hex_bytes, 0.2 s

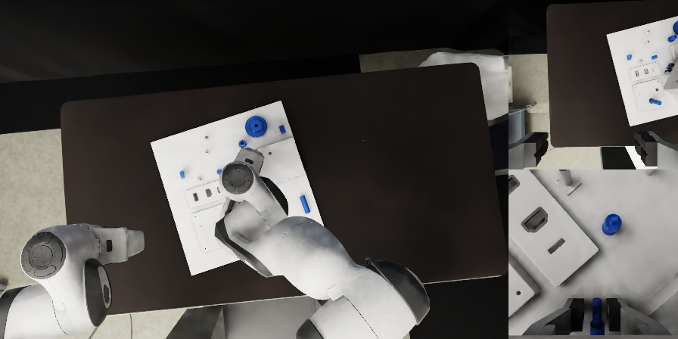R -33 1267 81, 0 100 0, 39 0 92, 20. L -323 993 -55, -2 100 1, 100 2 7, 78. Camera 1285, 0 99 10, 100 0 0

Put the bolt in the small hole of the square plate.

8058037FB800800800BE9800800800800800800000
